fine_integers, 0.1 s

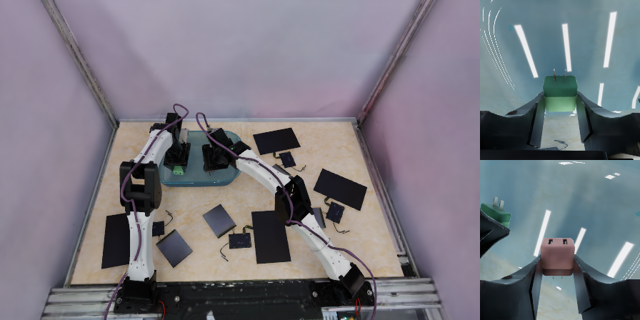R 478 128 36, 47 44 -77, 33 -89 -31, 41. L 480 256 25, 21 -3 -98, -10 -99 1, 41. Camera -127 43 949, 57 -3 -82, -3 -100 2
47786,12844,3567,-26080,-3247,-7667,4124,48019,25552,2462,30981,-1601,3347,4117

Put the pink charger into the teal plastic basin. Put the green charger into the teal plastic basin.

47878,13011,4168,-25990,-3120,-7897,1415,48306,25523,2960,31067,-1530,3604,1421
